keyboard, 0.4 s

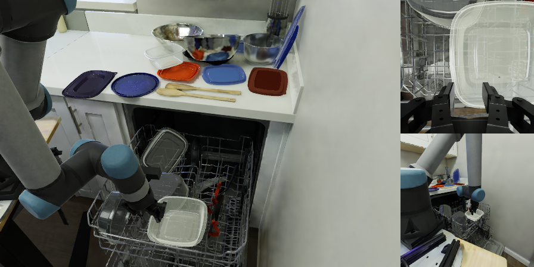R -157 712 442, 13 99 9, 98 -11 -19, 36. Camera 521, 0 65 76, 100 1 0

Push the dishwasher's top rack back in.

> d6 r3 s63 i11 j1
